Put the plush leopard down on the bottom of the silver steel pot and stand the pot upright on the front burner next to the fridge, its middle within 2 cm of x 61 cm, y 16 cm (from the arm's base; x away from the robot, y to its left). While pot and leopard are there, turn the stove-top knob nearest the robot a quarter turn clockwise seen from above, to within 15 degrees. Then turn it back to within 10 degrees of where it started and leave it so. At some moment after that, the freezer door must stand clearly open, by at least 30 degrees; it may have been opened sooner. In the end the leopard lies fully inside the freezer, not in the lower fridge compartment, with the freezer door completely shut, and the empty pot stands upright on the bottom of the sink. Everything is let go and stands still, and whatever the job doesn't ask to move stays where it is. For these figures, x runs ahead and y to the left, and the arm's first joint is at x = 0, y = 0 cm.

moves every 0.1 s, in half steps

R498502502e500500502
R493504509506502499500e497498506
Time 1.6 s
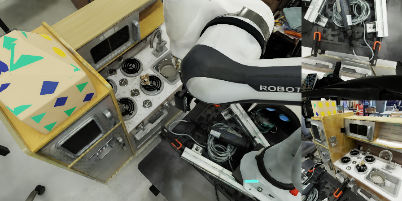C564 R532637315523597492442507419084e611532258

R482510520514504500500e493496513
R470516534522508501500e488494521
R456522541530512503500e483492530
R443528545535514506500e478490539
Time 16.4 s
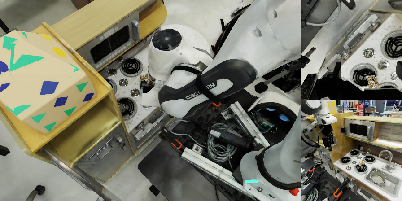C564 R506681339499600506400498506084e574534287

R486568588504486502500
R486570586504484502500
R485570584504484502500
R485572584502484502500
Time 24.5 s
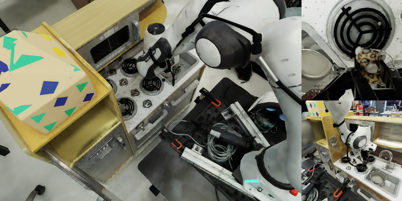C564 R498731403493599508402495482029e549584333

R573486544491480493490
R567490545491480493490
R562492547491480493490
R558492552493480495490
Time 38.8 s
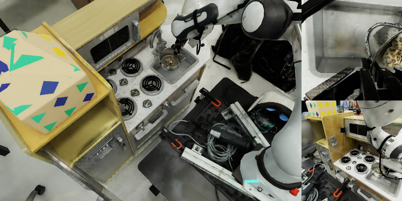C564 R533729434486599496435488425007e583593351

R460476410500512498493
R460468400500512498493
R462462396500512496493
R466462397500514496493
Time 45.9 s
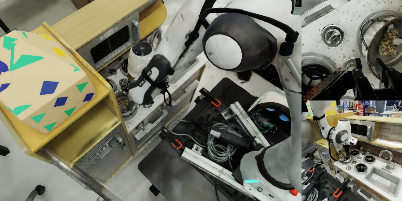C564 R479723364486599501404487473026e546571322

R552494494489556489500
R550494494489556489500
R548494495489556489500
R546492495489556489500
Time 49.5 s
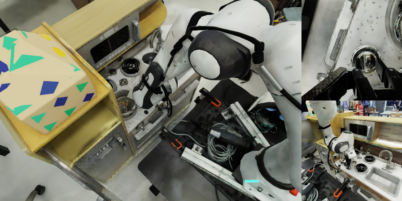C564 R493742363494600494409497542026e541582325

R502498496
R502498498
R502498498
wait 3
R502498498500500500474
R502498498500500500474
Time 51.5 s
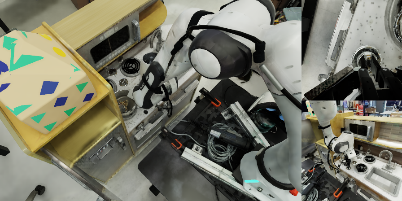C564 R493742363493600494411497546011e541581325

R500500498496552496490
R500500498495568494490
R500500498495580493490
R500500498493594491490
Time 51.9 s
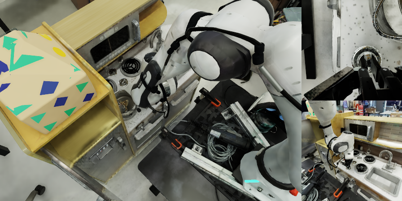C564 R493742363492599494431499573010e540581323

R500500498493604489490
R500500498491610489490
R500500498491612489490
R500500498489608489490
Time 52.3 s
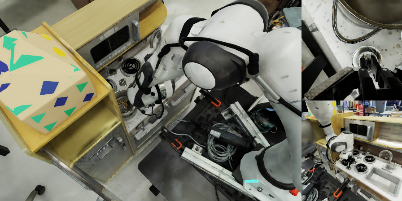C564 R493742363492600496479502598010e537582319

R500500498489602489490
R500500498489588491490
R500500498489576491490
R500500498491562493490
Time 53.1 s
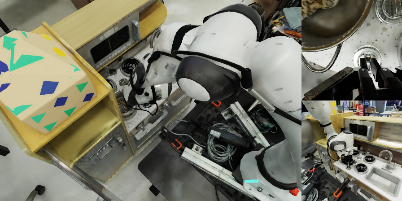C564 R494742363492600496539507592010e533582314

R500502498496506496490
R500502498496504496490
R500502498496504496490
R500502498498492498490
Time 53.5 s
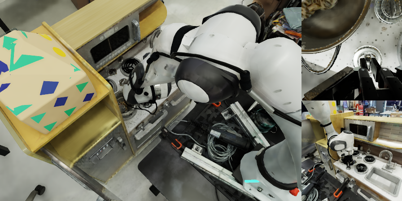C564 R494741363493600495540507591010e533582314

R500502498500478498490
R500502498500460502490
R500502498502446502490
R500502498502428504490
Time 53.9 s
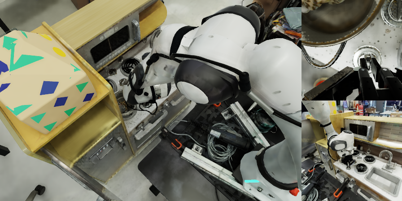C564 R494741363494600495525506597010e533582314

R500502498503416506490
R500502498505400507490
R500502498505390509490
R500502498507382511490
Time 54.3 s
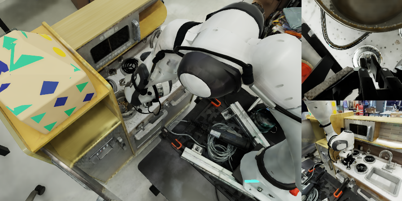C564 R493741363496600494478505597010e535582317

R500502498507380511490
R500502498507386511490
R500502498507392511490
R500502498507406511490
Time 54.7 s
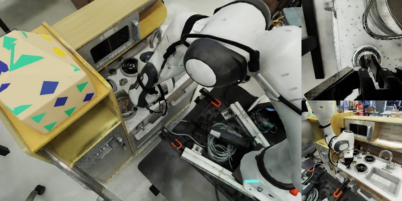C564 R493741363497600493430502571010e539582322

R500502498505418511490
R500500498505432511490
R500498498505442509490
R500496498503460510490
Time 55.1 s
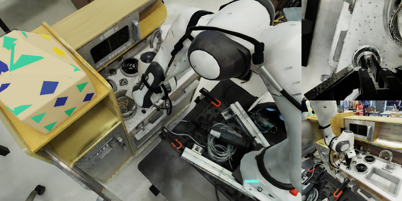C564 R493741363496600493411500546010e541581324

R500494498503474508490
R500494498503484508514
R500494498503488506513
R500494498503490506513
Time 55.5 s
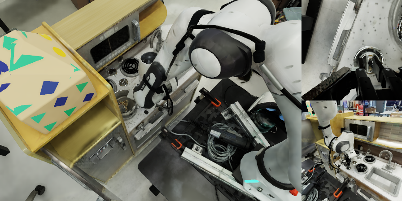C564 R494742362497600493409500541020e542581325

R494490503503492508506
R491490505503492508500
R491490507503494508500
R491490505503496506500
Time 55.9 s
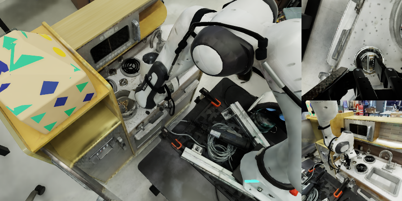C564 R494741362495600494408497539023e543581326

R492492503
R494496501
hold
hold
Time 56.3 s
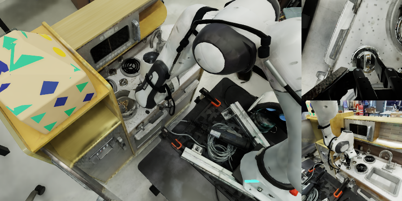C564 R493740363493600494408496538023e544580326

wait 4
R500472502
R500442502
R498412500502492500500
R498390498502484500500
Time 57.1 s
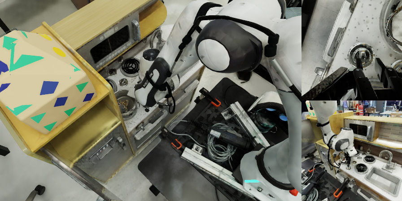C564 R492734364492600496407494536023e545576325

R495402494502472500500
R493420491504462500500
R489446489504456500500
R487466491506454499500
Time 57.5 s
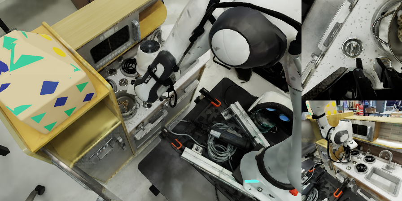C564 R489723364491600499402492518023e548568322

R479482494506452501500
R472490499506452501500
R464496502506452503500
R461498509506454503500
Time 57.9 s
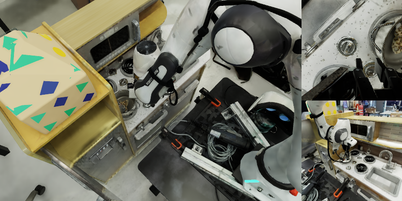C564 R486721363491600500401491493023e549567321

R465500512504466504500
R465504514504470504500
R467508514504474504500
R467512514504474504500
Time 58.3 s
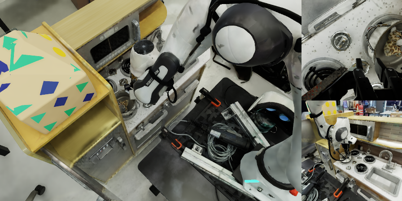C564 R483719363490599501403490477023e549567322

R469514512504478504500
R467516514504478504500
R467516514504478504500
R469516514502480504500
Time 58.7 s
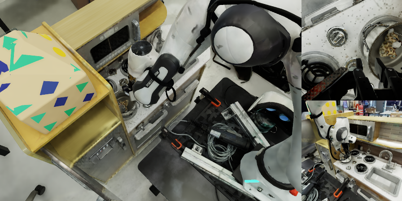C564 R480719363489599502407490466023e549568322

R475516513500488504500
R481514514500494504500
R485514514
R485514512
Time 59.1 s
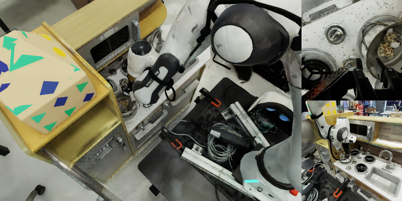C564 R479720363488599502408489462023e549569323

R485514510
R487512510
R491510507
R494506505
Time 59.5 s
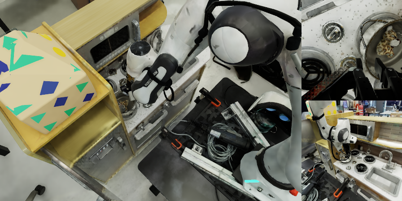C564 R477721364487599502408488462023e548570324

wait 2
R502496498
R502496498
R504496498
R504496500
R504496498
R504496500
R504496498
R504496498
R504518500
R504538502
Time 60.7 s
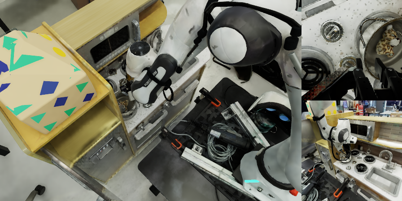C564 R477722365487599502408488462023e548572325

R504558502
R502572502
R499560506
R495548511
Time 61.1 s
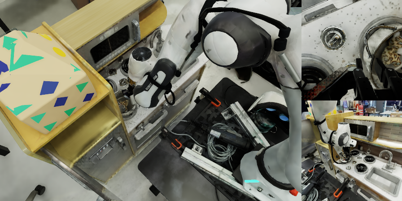C564 R478729363487599501408488462023e547575326

R491534513
R491522513502500500476
R493516513502500500476
R495514511502500498478
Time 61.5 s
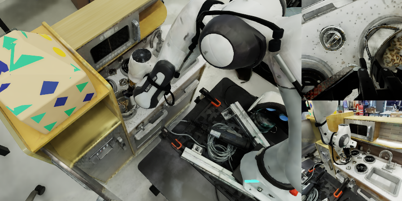C564 R478731364486599501408488462009e546578327

R497512510502500498488
R497512508502500498493
R497512508502500498493
R497512508502502498493
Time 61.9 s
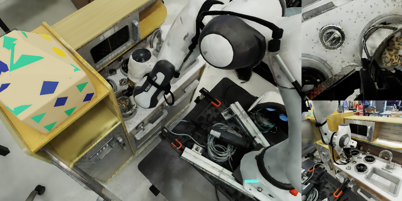C564 R477731364486599501409488462007e546578327

R499512506
R500512502
R502512500
R502512498
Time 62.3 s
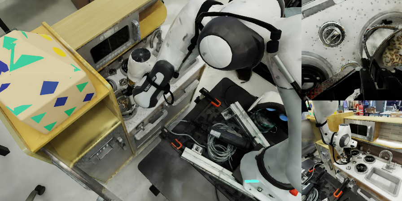C564 R477731365486599502409488461007e546578327

R502494498
R504476498
R504462498
R504448496
R504450496
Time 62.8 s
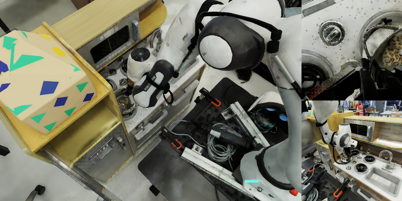C564 R477730366486599503409488461007e546578327

R505452493
R507460489
R509468487
R508470485
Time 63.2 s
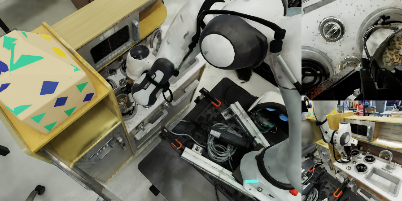C564 R476728367487599503409489461007e546576326

R508470485
R508472485
R507478487
R505486491
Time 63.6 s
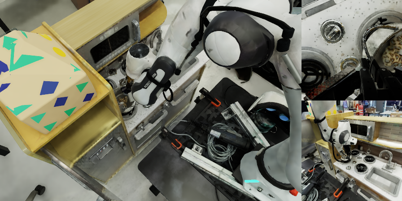C564 R477724365487599502408489462007e547573325

R504494496
hold
R500506502
R498506504
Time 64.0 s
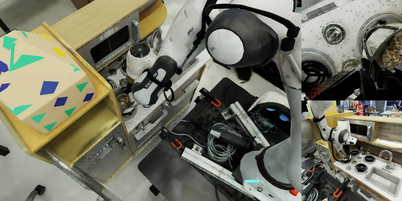C564 R478724364488599502408489462007e548572325

R496506504
R494506503
R494506503
R494506503
R494506503
R496506502
R496506504
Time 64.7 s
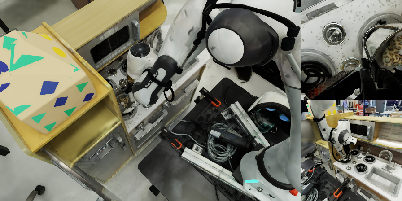C564 R478724364488599502408489463007e548572325

R494504505
R494502505
R496502504
hold
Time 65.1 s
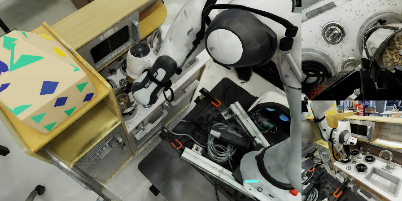C564 R477724365487599502408489463007e548573325

R501500506e502502504
R508500519502496500493e505504507
R518502538502492500493e512506515
R531504563502488498493e519510524
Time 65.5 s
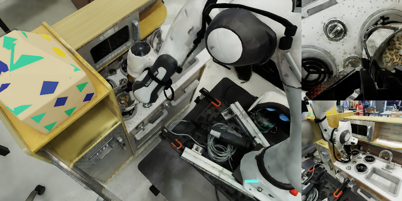C564 R478724368487599503409489461007e549573327

R546506585502482496493e526514533
R560506604499480494493e533518539
R571506615499478494493e539520544
R582508621497476494493e543524545
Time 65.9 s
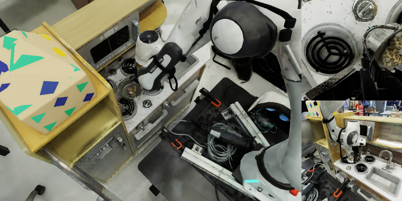C564 R488725384489599503412492453007e554576332

R591508625496472496493e548526549
R599508626496470496493e552530548
R605508625496468498493e556532548
R610508620494468499493e560532546
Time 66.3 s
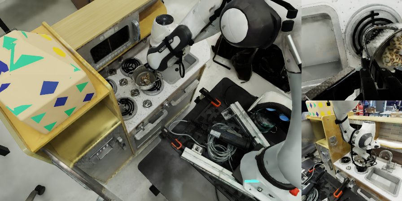C564 R505726404491600502420494441007e563579340

R612506614494468501493e559534544
R613506606494470503493e561534539
R607504594494470505493e558532536
R602504583493470507493e556532532
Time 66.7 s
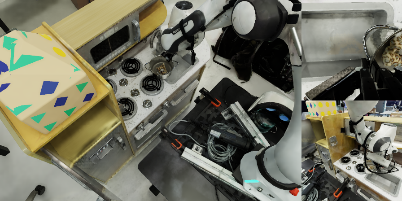C564 R525726422492600499429493430007e573583346

R593504570493472507493e551530526
R579502559495476509493e545526521
R564502545495480509493e536522516
R546502531497484506493e528518513
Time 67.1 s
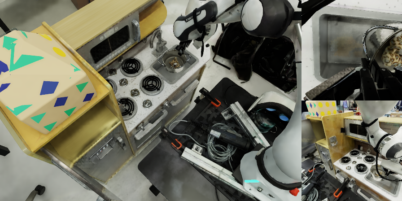C564 R541726432490599497437491423007e580586349

R524500517497488506493e515514508
R503500506496490504493e504508504
R490500499496494504493
R485498496496496502493
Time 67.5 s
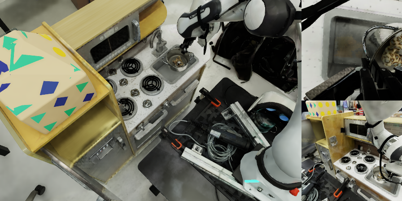C564 R544726434489599496440490420007e582587350

R485498494
R489498493
R491498493
R493500495
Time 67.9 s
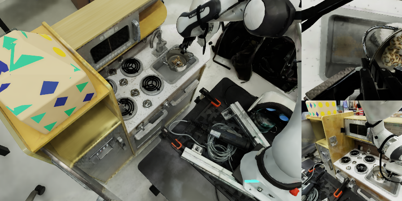C564 R543726433488599495441489420007e582588350

R494500497
hold
hold
hold
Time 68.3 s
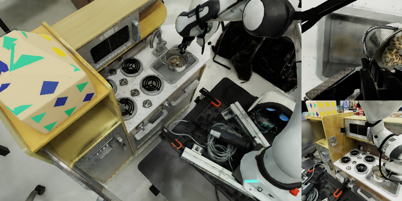C564 R542726433487599495441488420007e582588350

R506500501
R506500501
R506500501
hold
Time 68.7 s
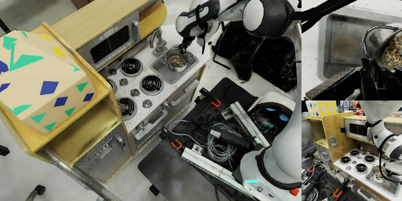C564 R542726433488599495441488420007e582588350

hold
hold
R487514514
R475528525
R473552529
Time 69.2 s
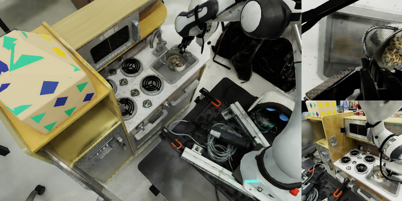C564 R541727434488599495442489420007e581590350

R475572529
R484586522
R492592517
R498568514
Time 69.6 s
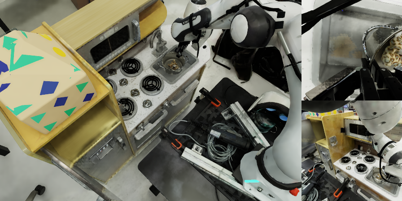C564 R538737436488599494442488419007e579600352

R500560514
R500550514
R500544514
R499538512
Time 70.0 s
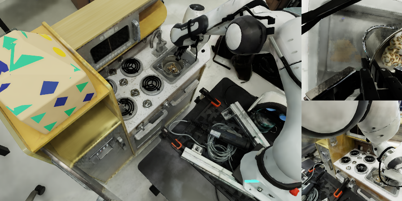C564 R538746436488599494442488420007e578608352

R499534510
R499530510
R501528510
R501526508
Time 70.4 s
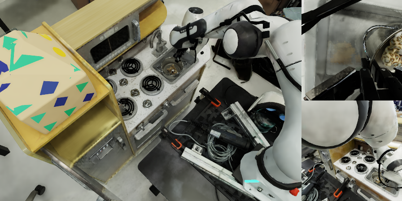C564 R538750436488599494441488420007e578612352

R503524508
R503524508
R503520506
R503516506
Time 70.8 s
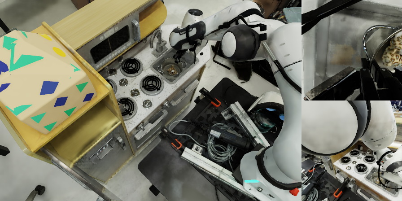C564 R538752437488599494442488420007e577615352

R504512504
R504512502
R504512502
R504512500500500500517
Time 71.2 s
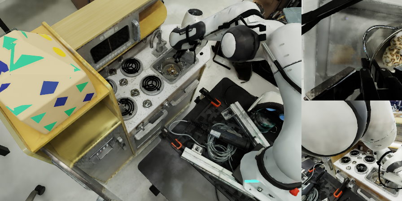C564 R538752437488599494442488420007e577616352

R504512500500500500517
R504510500500500500517
R504506502500500500509
R502498504
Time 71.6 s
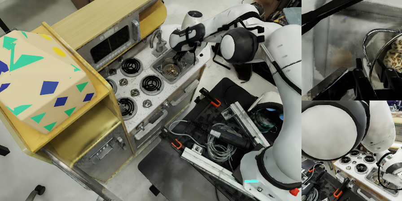C564 R538754437488599494441488420024e577617352

R503492506
R502492504
R502494502
R502496498
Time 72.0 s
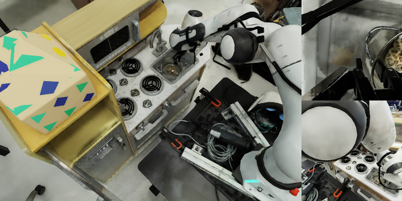C564 R538754438488599495442489420024e577618352

R502496496
R502496496
R500496496
R499496494
R497496494
R497496494
R497496494
R500496496
